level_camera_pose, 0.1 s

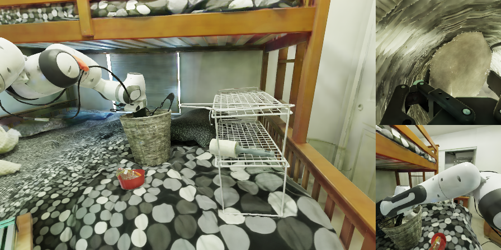R -273 378 1065, -3 98 22, 90 -7 43, 88. Camera 510, 0 30 95, 100 1 0
R432594516497598522590493543088

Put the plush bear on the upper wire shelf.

R432594518499597524590491542088
